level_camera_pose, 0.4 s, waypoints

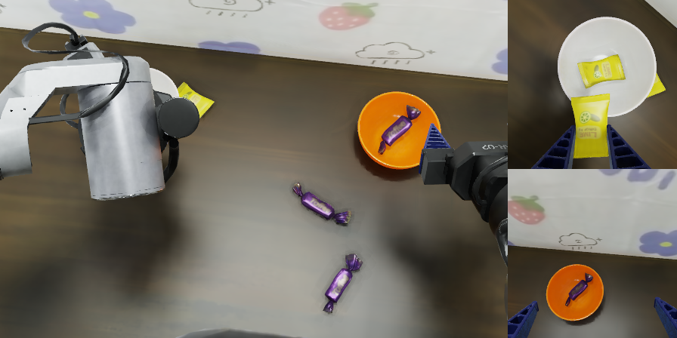R 254 650 280, -3 59 81, 100 1 3, 103. L -152 772 326, -14 90 40, 84 -11 53, 30. Camera 880, 0 94 34, 100 0 0
R563663320497559581600501503103 L462693332486590540584489553030

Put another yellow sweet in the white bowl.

L460697343485591539590496544000
